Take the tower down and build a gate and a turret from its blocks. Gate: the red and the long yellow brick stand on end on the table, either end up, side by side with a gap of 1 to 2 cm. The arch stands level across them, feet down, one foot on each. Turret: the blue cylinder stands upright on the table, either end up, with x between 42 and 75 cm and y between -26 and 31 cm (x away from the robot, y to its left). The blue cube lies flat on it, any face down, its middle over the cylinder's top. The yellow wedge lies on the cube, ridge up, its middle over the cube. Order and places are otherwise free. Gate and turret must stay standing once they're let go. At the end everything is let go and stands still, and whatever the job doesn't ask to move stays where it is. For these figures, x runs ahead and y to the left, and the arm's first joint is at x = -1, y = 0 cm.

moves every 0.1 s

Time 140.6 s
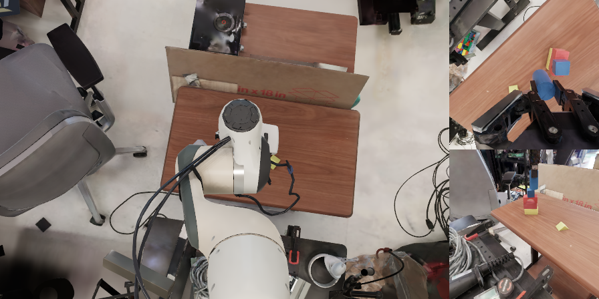C578 R517766301501600497434503575030e515633204

R529529467503499501490
R521519476503499501490
R520521478503499501490
R520524479503499501490
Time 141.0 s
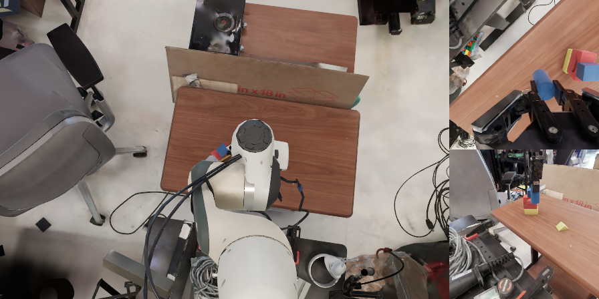C578 R523773294501600497434503575030e517633204

R522531477503499501490
R518525482
R517531485
R514534489
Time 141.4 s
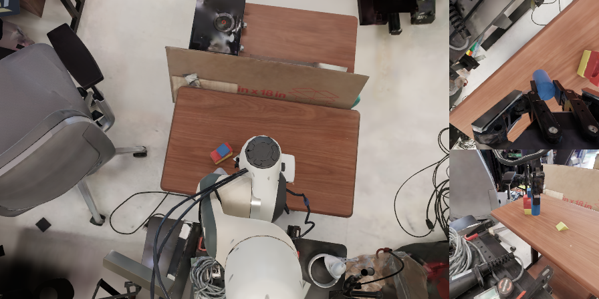C578 R528781288501600498434502575030e518634206

R513536490
R513536491
R510528494
R508523497
